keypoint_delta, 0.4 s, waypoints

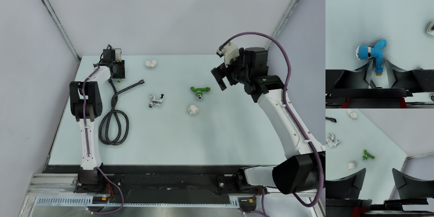R 253 587 521, -26 52 82, 80 -36 48, 87. L -275 832 732, 2 73 68, 100 0 -3, 42. Camera 853, -2 86 51, 100 2 0

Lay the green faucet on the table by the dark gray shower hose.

R515537591497551381413561461 L500499501505499500496499500
